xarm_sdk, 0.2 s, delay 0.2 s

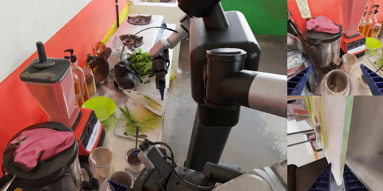R 185 -190 33, -10 88 -47, -1 -47 -88, 22. L 246 409 303, 88 -39 -28, -41 -91 -1, 103. Camera 138 718 823, 12 -75 -64, -99 -16 -1
right.set_servo_cartesian([185.2, -190.0, 32.5, -118.0, 3.3, 4.9])
right.set_gripper_position(181)
left.set_servo_cartesian([246.0, 409.0, 303.2, -178.2, -74.0, -25.8])
left.set_gripper_position(850)

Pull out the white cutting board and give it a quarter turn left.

right.set_servo_cartesian([197.0, -195.8, 28.4, -120.2, 3.6, 7.1])
right.set_gripper_position(88)
